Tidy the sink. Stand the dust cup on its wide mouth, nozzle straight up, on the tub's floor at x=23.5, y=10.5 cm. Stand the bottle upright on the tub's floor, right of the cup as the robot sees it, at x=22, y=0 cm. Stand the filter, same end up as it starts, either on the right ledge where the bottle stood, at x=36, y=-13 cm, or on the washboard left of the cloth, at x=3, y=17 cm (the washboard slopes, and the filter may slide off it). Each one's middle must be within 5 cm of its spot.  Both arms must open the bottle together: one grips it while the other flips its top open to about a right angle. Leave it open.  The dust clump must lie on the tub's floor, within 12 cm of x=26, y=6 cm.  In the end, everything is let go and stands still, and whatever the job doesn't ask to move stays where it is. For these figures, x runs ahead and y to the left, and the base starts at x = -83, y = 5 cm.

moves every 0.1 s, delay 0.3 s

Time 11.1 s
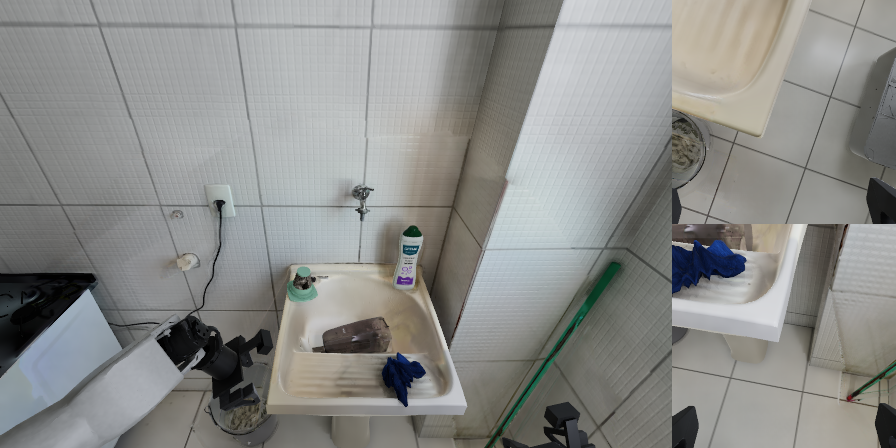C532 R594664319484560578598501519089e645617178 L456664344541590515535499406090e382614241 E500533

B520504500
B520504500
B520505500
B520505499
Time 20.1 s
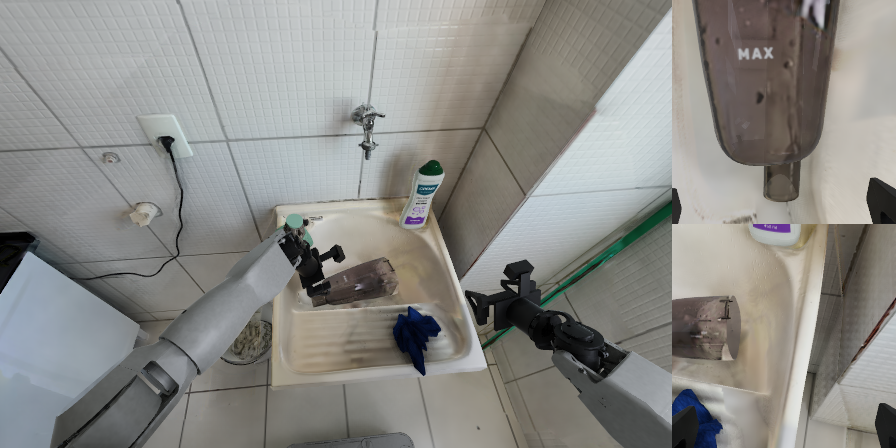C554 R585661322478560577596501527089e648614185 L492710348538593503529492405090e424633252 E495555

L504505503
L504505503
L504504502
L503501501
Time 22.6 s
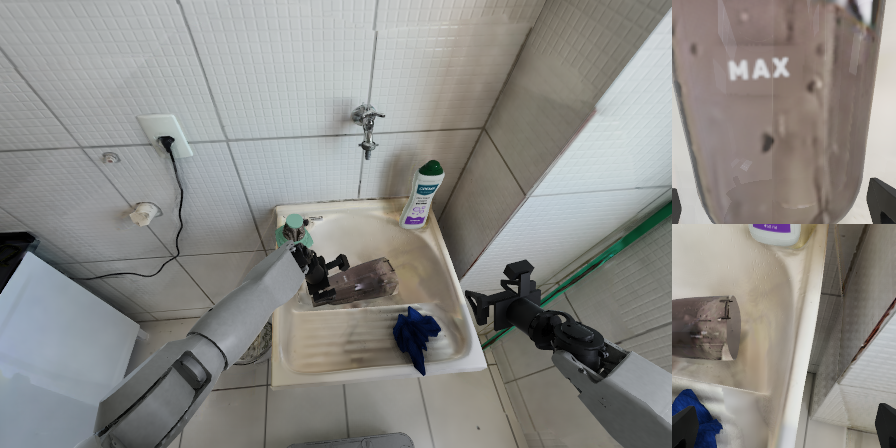C554 R585661322478560577596501527089e648614185 L496725350538592503527492404090e434635256 E495555

L503506500
L502504500
hold
hold
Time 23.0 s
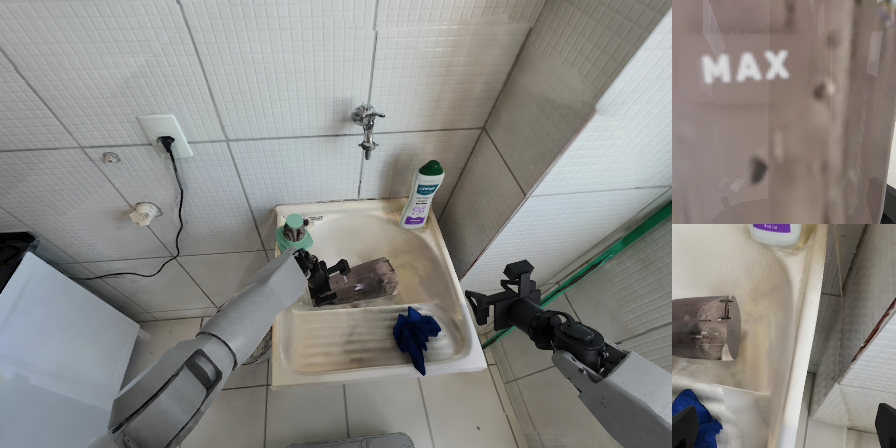C554 R585661322478560577596501527089e648614185 L497731349539592502527491404090e438636256 E495555

L500498502501500500460
L500498501501500500460
L500499503501499501460
L499499502501499501460
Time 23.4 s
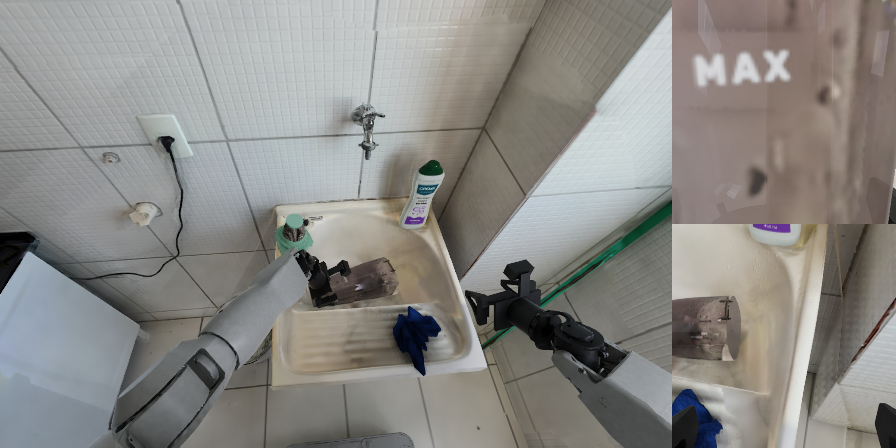C554 R585661322478560577596501527089e648614185 L497732349539592501527490404087e439636257 E495555

L500499502501500500460
L500495502
L499491502
L498481502
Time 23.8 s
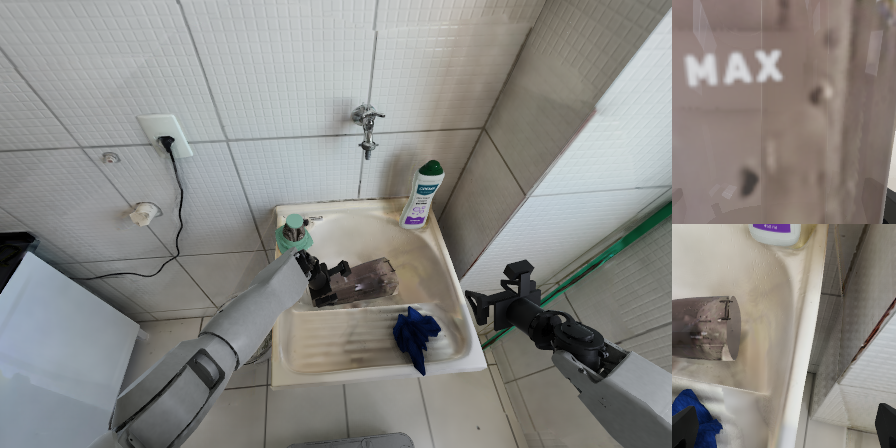C554 R585661322478560577596501527089e648614185 L497732349539592501527490404085e439636257 E495555

L500472500
L502466500
L498467500
L495476499
L497482499
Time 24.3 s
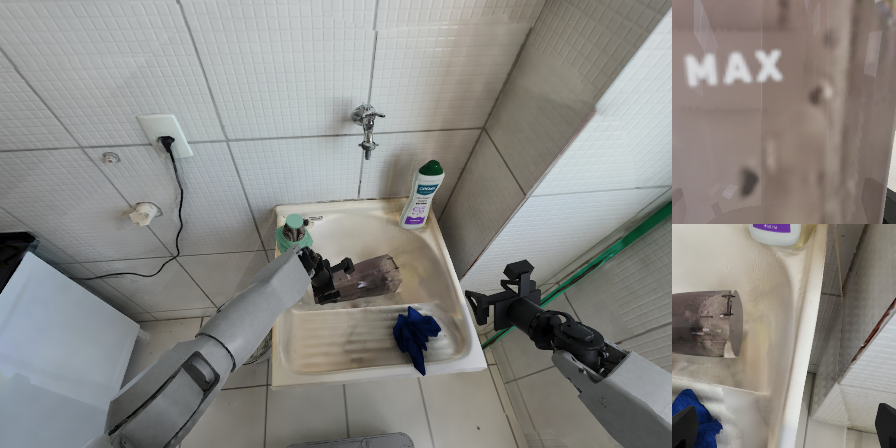C554 R585661322478560577596501527089e648614185 L499726349538593503526493404085e436636256 E495555

L499489499
L501492499
L501494499
L501494499
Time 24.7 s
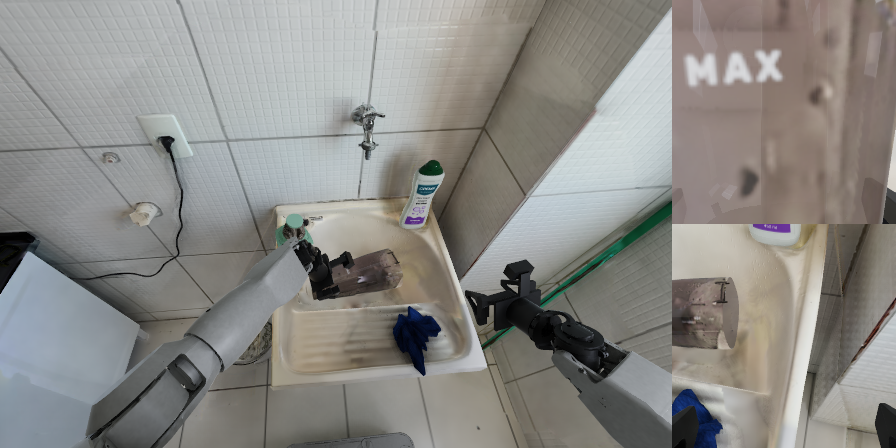C554 R585661322478560577596501527089e648614185 L498719350537593504527493404085e432635255 E495555

L500495500
L499497500
L499498500
hold
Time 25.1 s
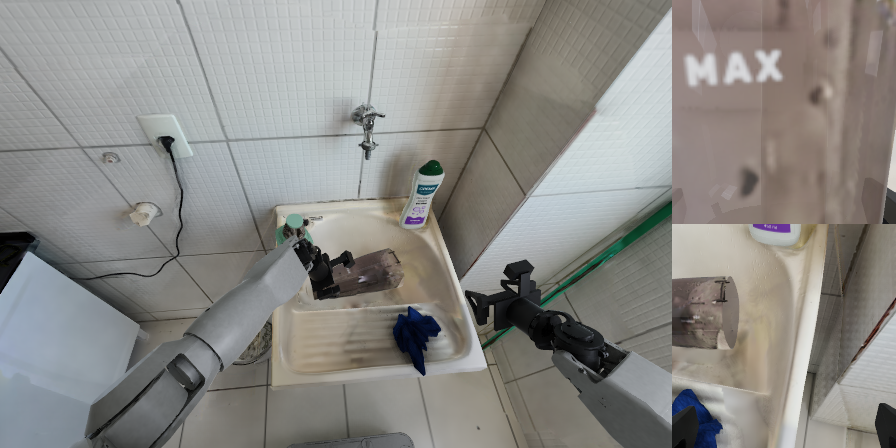C554 R585661322478560577596501527089e648614185 L499718349538592503526492404085e432635255 E495555

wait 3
L501497501501501502490
L502494502502503503490
L504487505506507506490
L506482507508510509490
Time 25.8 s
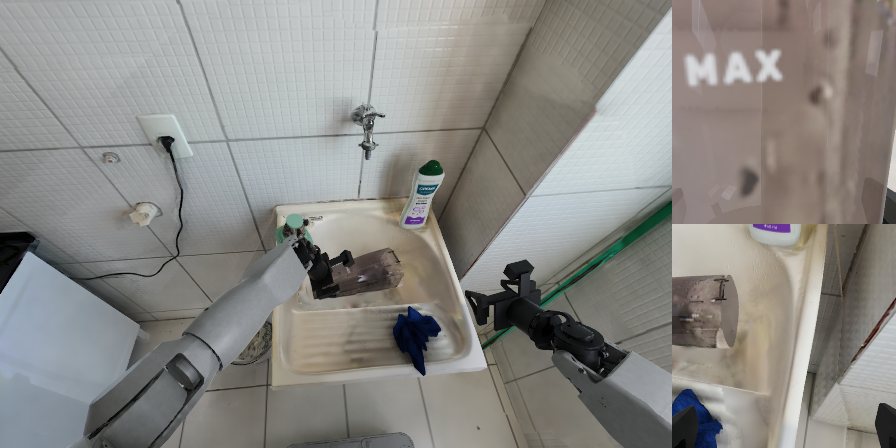C554 R585661322478560577596501527089e648614185 L498717349538592502526492404085e431635255 E495555

L507477510509511511490
L508475512510512511490
L507475514511512511490
L506476515510512511490
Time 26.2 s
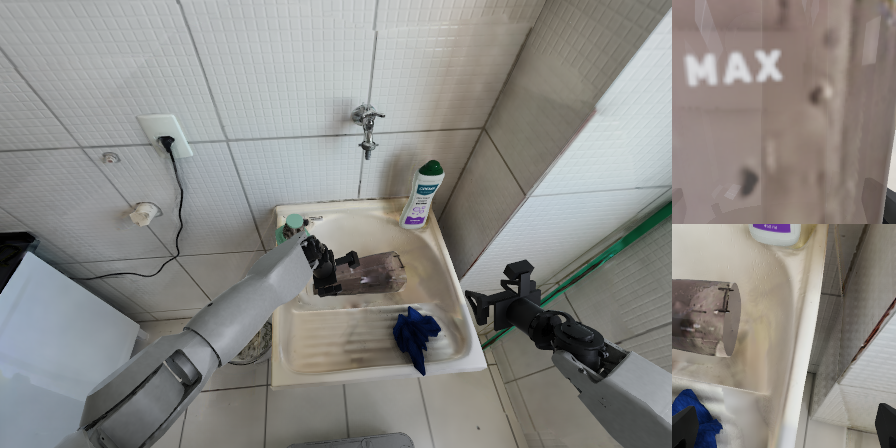C554 R585661322478560577596501527089e648614185 L499715350531595505518499402085e430633257 E495555

L505477514510512511490
L505477515510512512490
L506477516511512512490
L506477517511512511490
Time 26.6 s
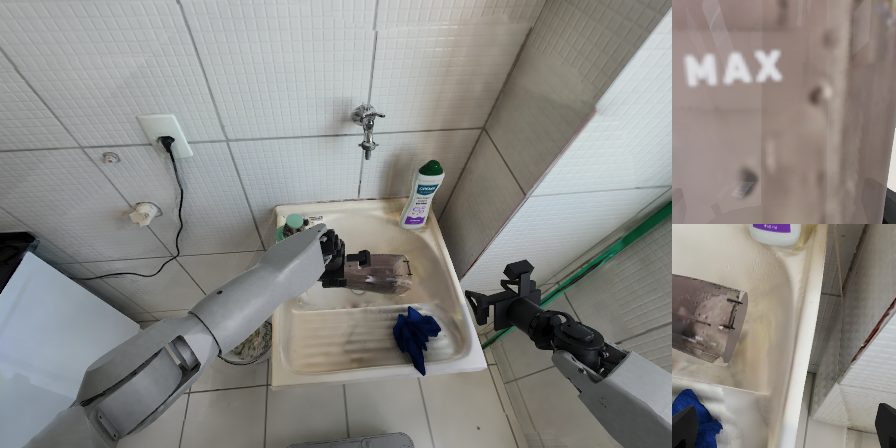C554 R585661322478560577596501527089e648614185 L503706354516598514498515401085e429628264 E495555

L506477516511512511490
L505479515510513511490
L506480515510513511490
L505480515511513512490
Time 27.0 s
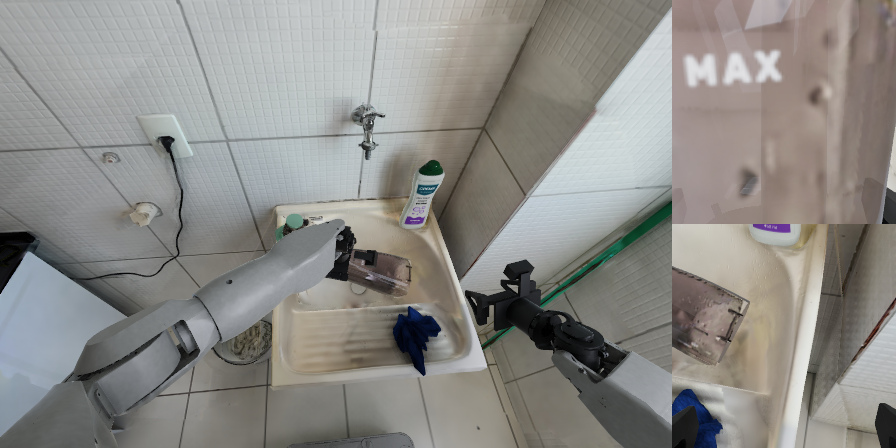C554 R585661322478560577596501527089e648614185 L504699360503597526479526406085e428623270 E495555

L505481514511513512490
L506481512510513511490
L506483511510513511490
L506484511511513511490e501491508
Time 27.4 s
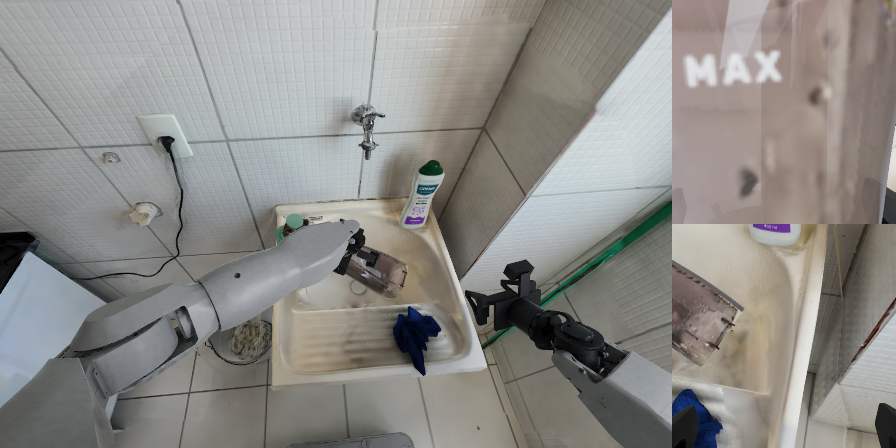C554 R585661322478560577596501527089e648614185 L503693364492592538458532415085e427617275 E495555

L506485509511513511490e501492506
L506487506510513511490
L505488504510513511490
L504488504510513511490
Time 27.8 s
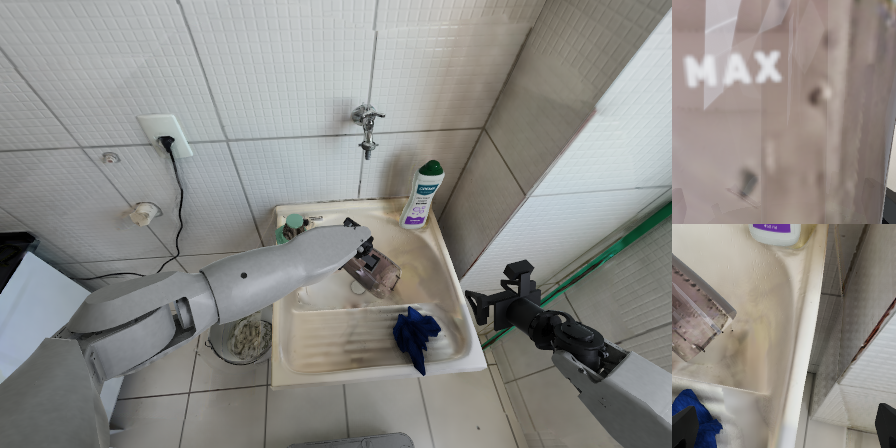C554 R585661322478560577596501527089e648614185 L503688368486586550441533426085e426613279 E495555

L502489503511513511490
L502489503511513511490e496503495
L501490501511513511490e495508490
L500495495510512511490
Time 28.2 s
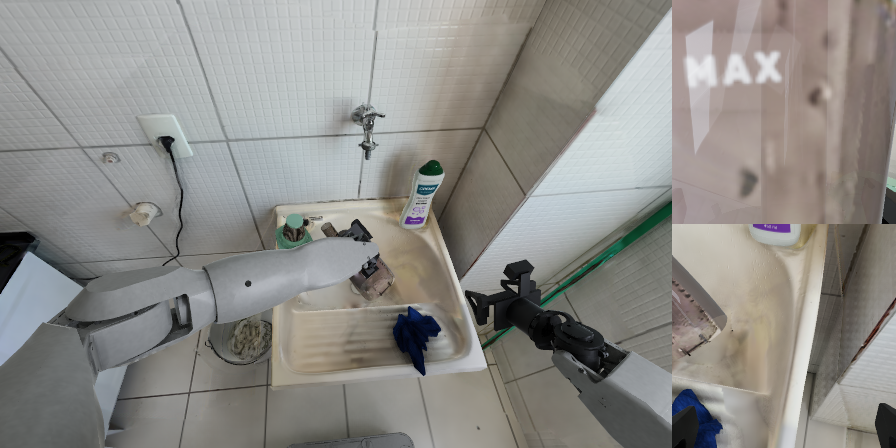C554 R585661322478560577596501527089e648614185 L505685369483576563425531442085e426610281 E495555

L496503488508512512490
L497500490509513512490e489508487
L497493494510512512490e489511483
L497495491511512511490
